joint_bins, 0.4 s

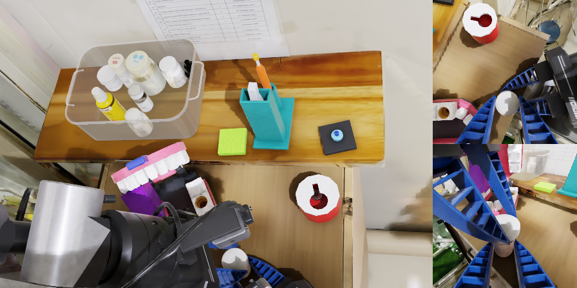R joints -34 -59 87 -135 50 47 0, 301 3 -20, 68 67 -30, 70 -71 0, 28. L joints -89 61 -78 -132 -106 -59 -124, 305 7 29, 20 -40 -90, -89 -46 1, 36. Camera 151 -195 717, 42 31 -85, 14 -95 -28

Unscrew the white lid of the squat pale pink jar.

128 128 128 128 128 128 128 0 127 129 129 127 130 127 128 0
